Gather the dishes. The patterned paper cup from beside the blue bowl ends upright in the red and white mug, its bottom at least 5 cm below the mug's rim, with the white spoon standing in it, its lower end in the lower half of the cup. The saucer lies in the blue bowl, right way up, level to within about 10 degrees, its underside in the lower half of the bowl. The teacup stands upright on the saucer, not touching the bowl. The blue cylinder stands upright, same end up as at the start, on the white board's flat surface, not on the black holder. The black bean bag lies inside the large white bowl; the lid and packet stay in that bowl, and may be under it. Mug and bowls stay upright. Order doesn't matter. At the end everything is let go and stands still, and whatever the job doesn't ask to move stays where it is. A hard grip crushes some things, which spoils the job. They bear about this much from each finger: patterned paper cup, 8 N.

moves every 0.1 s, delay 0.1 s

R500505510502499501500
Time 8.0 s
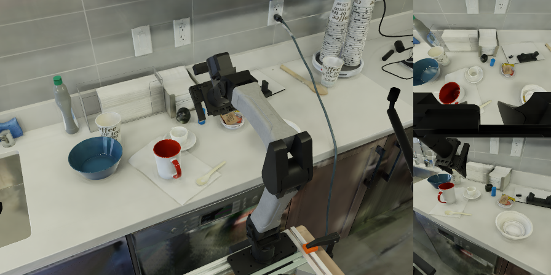C541 R501681477470569566591499542075

R500511519505499502500
R500519531507498504500
R499529537507496504500
R497529539508495504500
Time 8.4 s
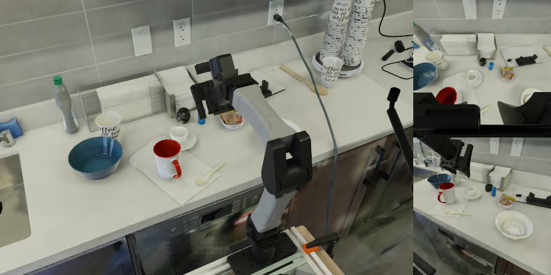C541 R503684483469563571591500541075

R494528543510494504484
R493528544510494505484
R494528545511494505495
R495528546511494505496
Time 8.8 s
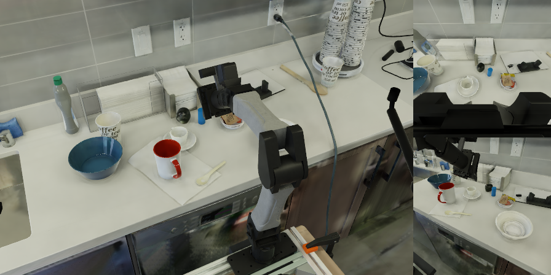C541 R502690494464556575590500543056

R495528545512494505489
R495528544512494505500
R496527542511494505500
R496524538510494505500
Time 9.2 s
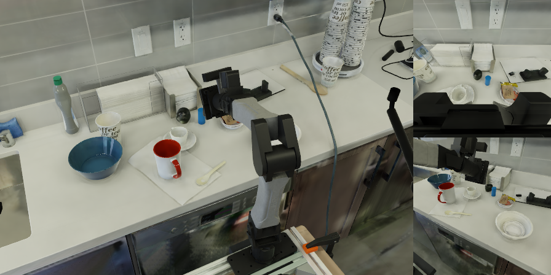C541 R502698507459546579589501546050

R496521532509494504500
R496520525508495503500
R497518518506496502500
R498519514504496501500
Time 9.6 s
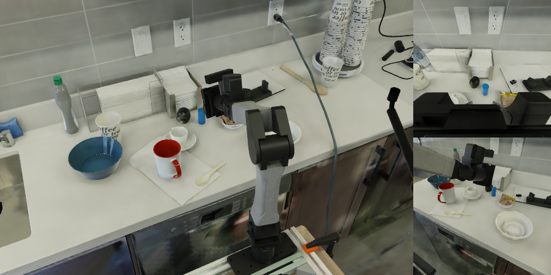C541 R501702518455536581587500549049

R500519511502497501500
R501521509
R501522507500498500500
R500522506
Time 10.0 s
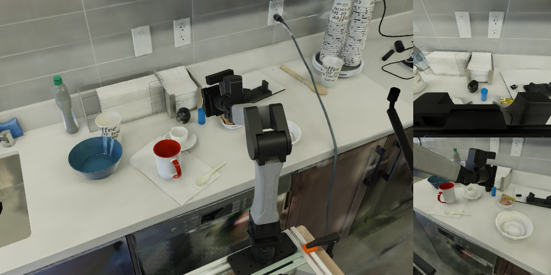C541 R500703522453531582587500550049

R500521506500498500500
R501522506
R502522504
R502521502498498500500
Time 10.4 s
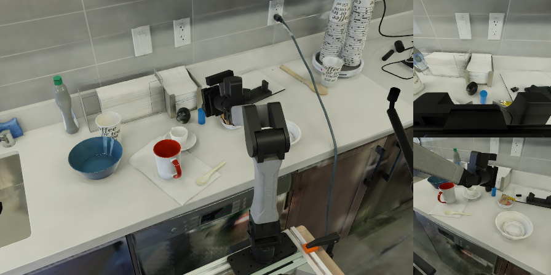C541 R500704524452529583586499551049

R502518500497498500500
R502517499497498500500
R501518498496499499500
R501519498496499499500
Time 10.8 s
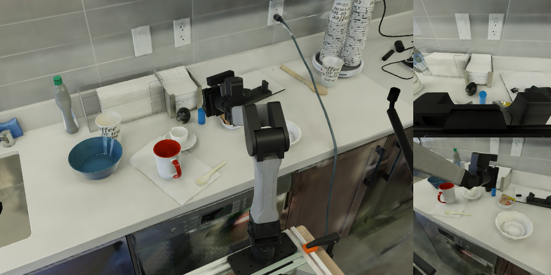C541 R500704525451527583586499551049

R501518497496499499500
R501514497497499499500
R501509497
R501503499
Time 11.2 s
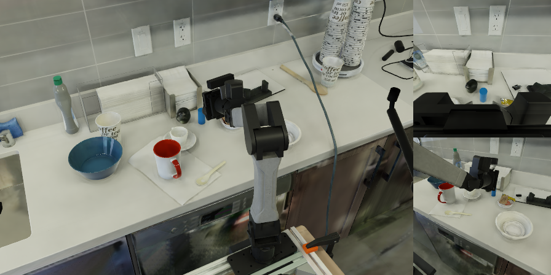C541 R500708525450530581585500552049

hold
hold
hold
R497505507
R493511514
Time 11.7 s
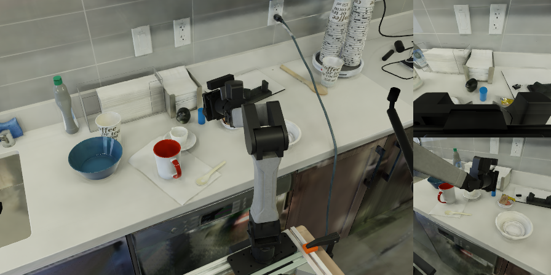C541 R500709525450531581585500552049

R489517522
R485515528
R488501524503501501500
R487492523505502501500
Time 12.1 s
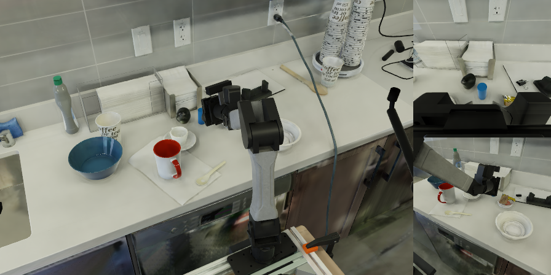C541 R499720529450535579585502553049

R487489523506502501500
R488490524506502502500
R490495521504502501500
R492497517503502501500
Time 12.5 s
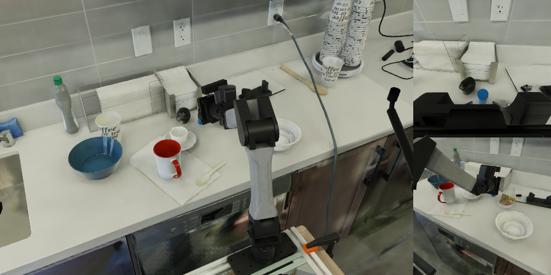C541 R496721534449533579584501554049

R492495515503502501500
R492492514503502501500
R492492514503502502500
R492492514504502502500
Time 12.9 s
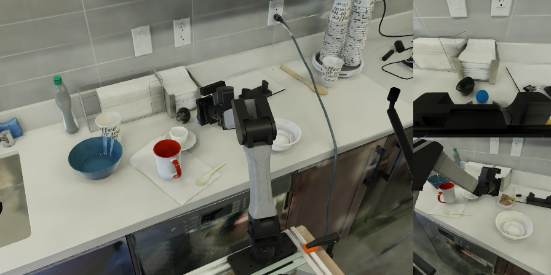C541 R495724536449534579584501554049

R493492512503502502500
R494492511503502502500
R494490511503502502500
R494488510503502502500
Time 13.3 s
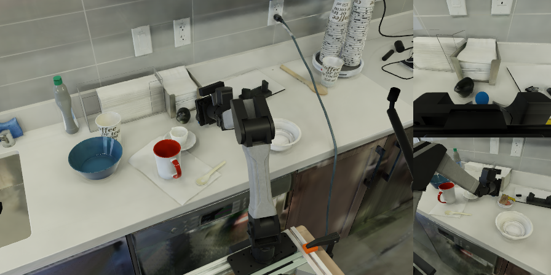C541 R494725538449533579584500554049

R494488509503502502500
R495488508502502502500
R495489508502502502500
R495489507502502501493
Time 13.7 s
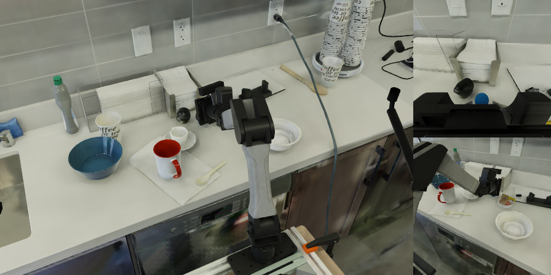C541 R494725538449533580584500554049

R495490507502502501493
R496492505501502501487
R498496503500502501487
R501500501499501501493
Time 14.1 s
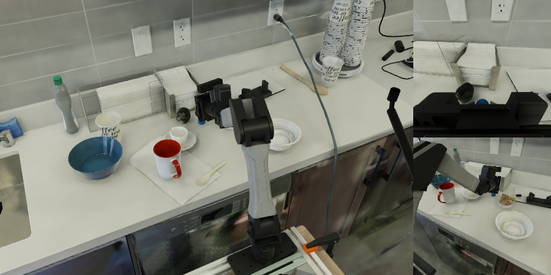C541 R492722540450531581585499553033

R502502500499501500487
R501502499499500500493
R500501499500500500487
R501501499500500500487
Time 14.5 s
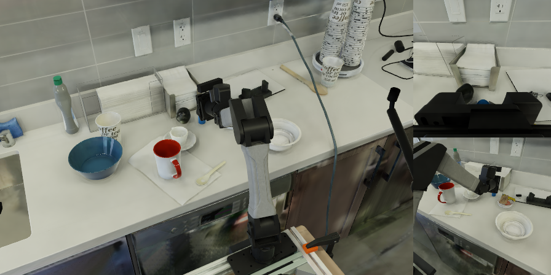C541 R492722540451530581585500552026

R501501499500500500493
R501501499500500500493
R500501499500500500493
hold
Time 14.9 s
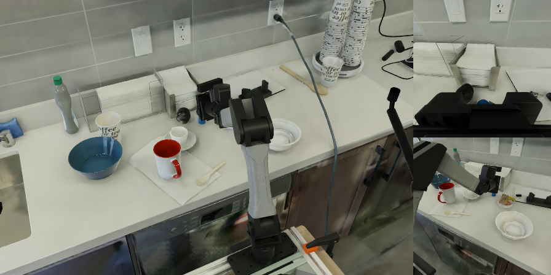C541 R492722540451530581585500552026

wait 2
R500489499
R500477499
R509466510500504500490
R517456520501509500490
R525451528505514502490
R533455531508517502490
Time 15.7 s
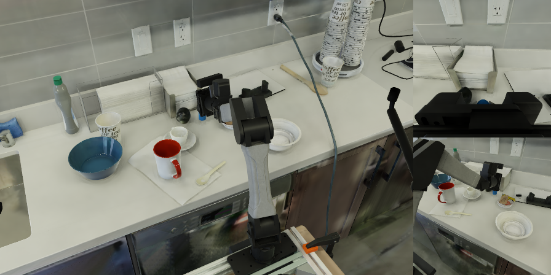C541 R493717544453531583587500549026

R535469526506517502490
R535480530504517502490
R532486535502516502490
R527492535501514502490
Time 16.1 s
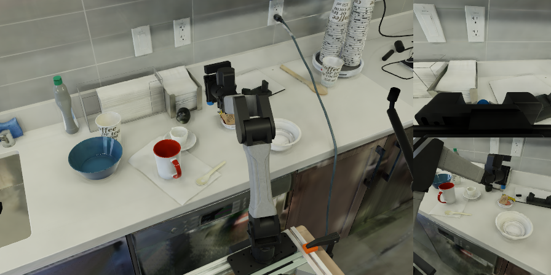C541 R503706555468523592595499533026

R524502535497513501490
R522507536494511500490
R520510540492510499490
R516510527493508499490
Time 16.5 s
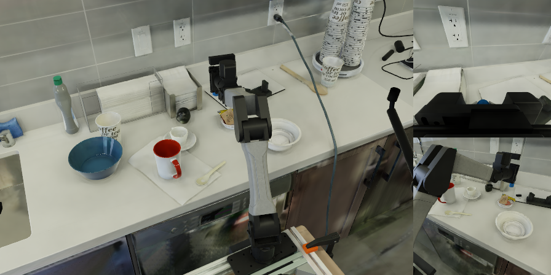C541 R508706568479523595598500522026

R516518521492507499490
R514524517492506499490
R512524520493505500490
R510521512494504500490
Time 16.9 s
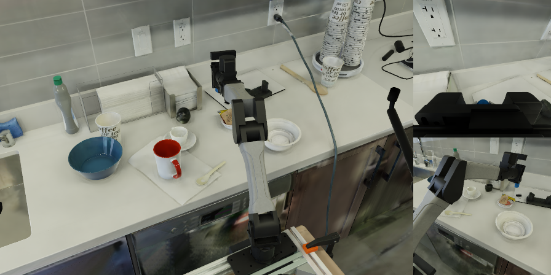C541 R511709576484526595599500517026

R509520506495503500490
R507516503496502500490
R505511504
R504508505
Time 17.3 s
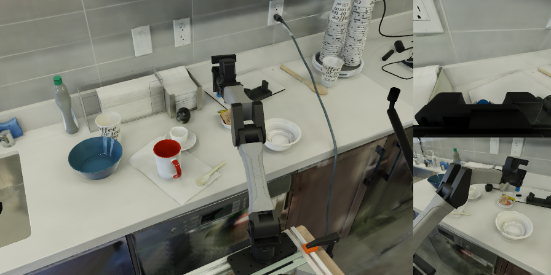C541 R512717578486531594599500515026

R505504503
R505503504
R505502504
R505504504
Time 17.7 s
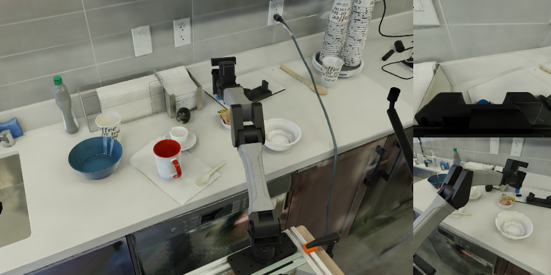C541 R512720578486532594599501515026

R504502504
R504501505
R504503505
R504503505
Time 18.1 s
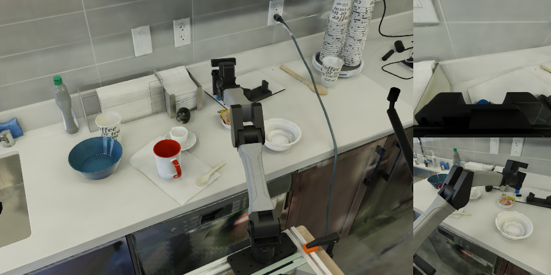C541 R512721579486532594599501515026

R504503504
R505503503
R505503502
R505503502
R505503502
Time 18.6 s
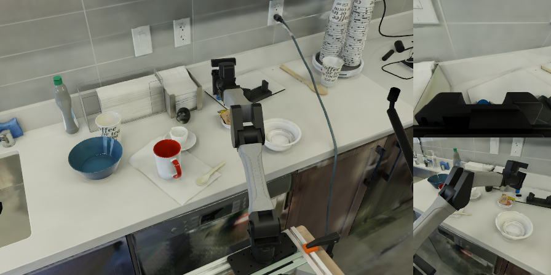C541 R512721579486531594599501515026

R504503501
R503503500
R501503499499501499528
R500503499499501499528
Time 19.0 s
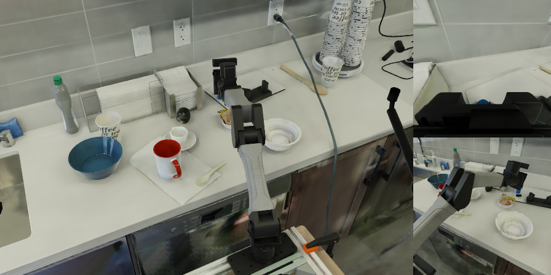C541 R513721580487530594599501514028

R499503499499500499522
R498500499
R498498499
R498496499
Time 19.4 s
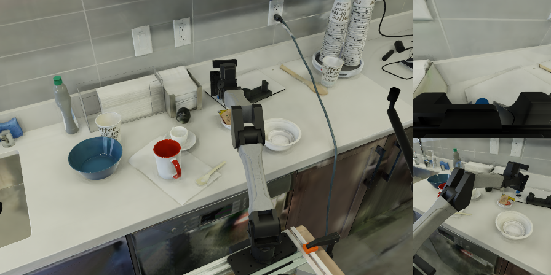C541 R514722580488532594599500513053

R498496499
R498496499
R498496500
R498496500
R498496500
R499495500
R499495500
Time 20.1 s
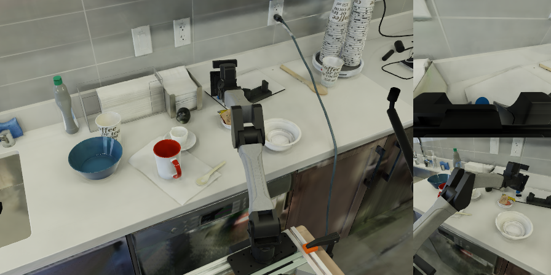C541 R514723579488532594599500513053

R500495500
R500495500
R500495501
R499496500
R500496500
R500496500
R500496501
R501486493
R502477486
R503472473500499500500
R503464466500497500500
R502463470502497500500
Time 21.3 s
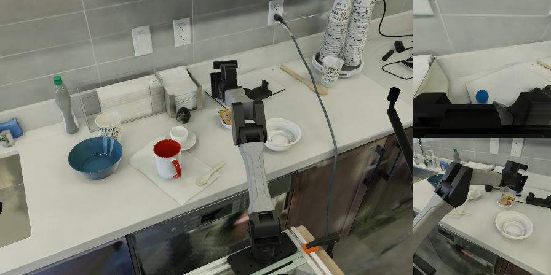C541 R515722573488537592599500513053

R497472469500495500522
R495487465497493499522
R493503458493491498511
R493508468493493498500
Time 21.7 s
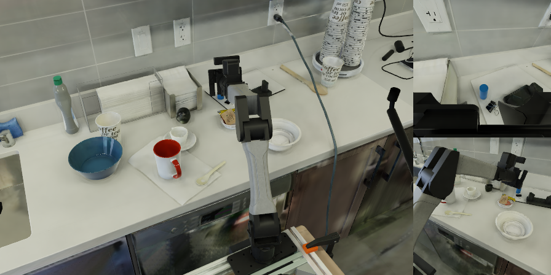C541 R515713561484539591598499518075

R485503470494493499500
R477498469494494499500
R470497462493493499500
R473495469494494499500
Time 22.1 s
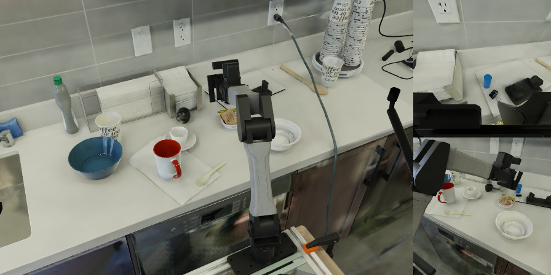C541 R511713552480545587597499523074

R472496470494495499500
R474499470493495498500
R472504465490496498500
R481506471491497498500
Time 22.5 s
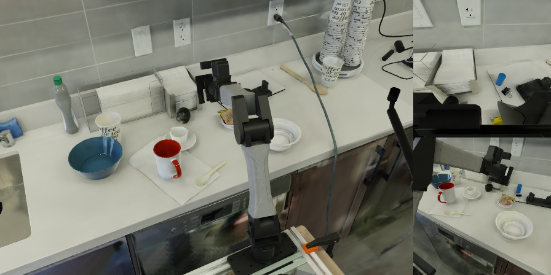C541 R501710545474547585596499529074

R476505472491497498500
R476506473491498498500
R476507474490498498500
R479503477492498498500
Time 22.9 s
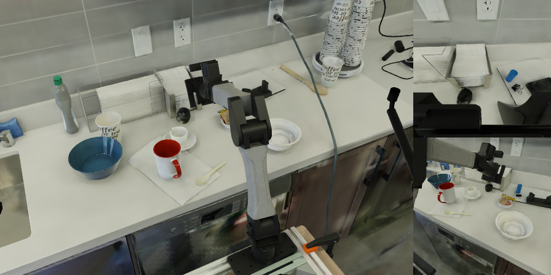C541 R492710538471553580594499535074

R485498483494500499500
R489493489496501500500
R491491492497501501500
R491491494
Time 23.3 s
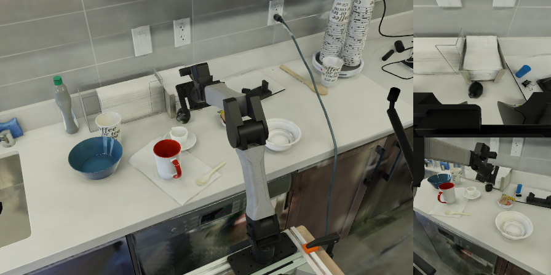C541 R485712532469559575592499539074

R493494494498502501500
R492496493497501501500
R491496493497501501500
R491496494
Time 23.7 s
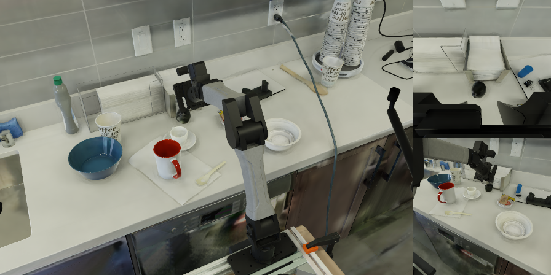C541 R483711531468560573591499540074

R493497496498501501500
R496499496
R499499498
R500499499498502501500
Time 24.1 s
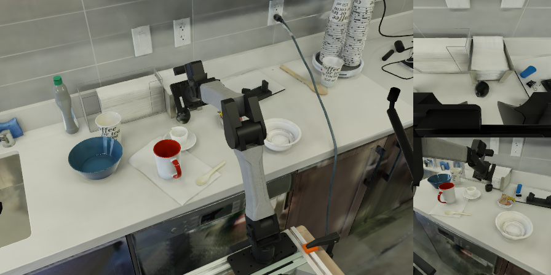C541 R481710530468561573591499541074

hold
hold
hold
R500503500
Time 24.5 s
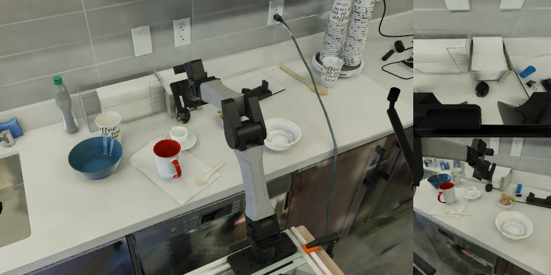C541 R481709530468561572591500540074

R500503500
R500503500
R499502501
R499503501
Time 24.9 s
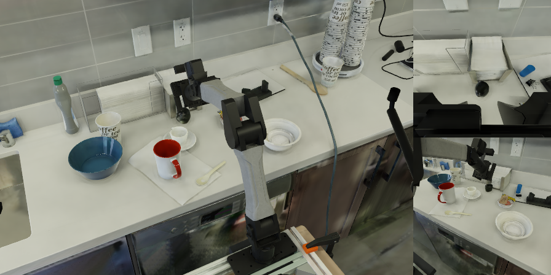C541 R481709530469561572592501539074

R499503501
R499503500
R499504500
R500504500
R500504500
R500504500
R500503500
R500503500
hold
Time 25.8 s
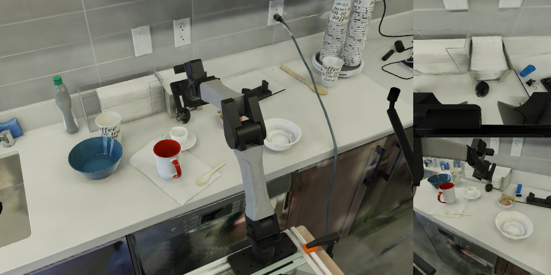C541 R481710530469562572592501539074

hold
hold
R497508506
R494516512
R490525519
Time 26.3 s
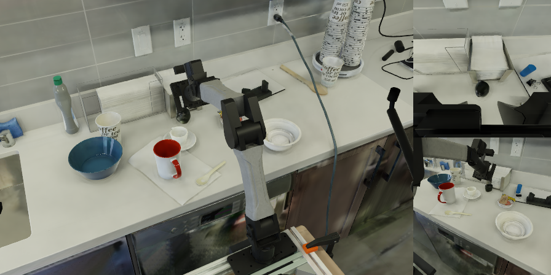C541 R481711530469562572592501539074

R488527524
R490514519503500501500
R491507519505500501500
R492500519506500502500
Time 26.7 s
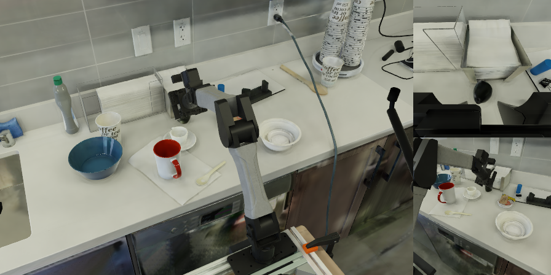C541 R479723534470566569592501540074

R491498521506500502500
R493501519505500502500
R494503515504500501500
R495503513503500501500
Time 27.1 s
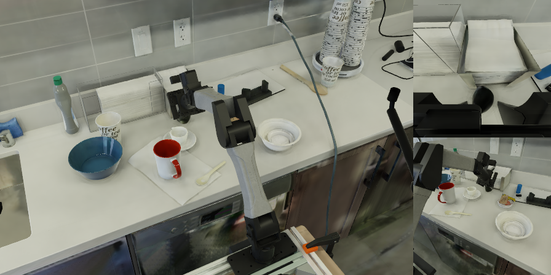C541 R477726539469564571592501540074

R495501512503500501500
R496496510503500501500
R497495509503500501500
R496496510504500501500
